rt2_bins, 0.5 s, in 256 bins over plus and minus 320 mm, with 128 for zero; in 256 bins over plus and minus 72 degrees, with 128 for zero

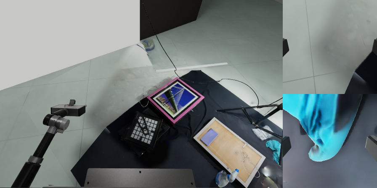R 124 -776 28, 0 0 -100, -60 80 0, 75. L 634 408 362, 72 1 -70, -2 -100 -3, 82. Base. Camera 147 0 1107, 62 0 -78, 0 -100 1

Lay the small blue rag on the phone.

0 128 128 125 128 128 128 25 128 128 128 128 128 128 0 128 128 128
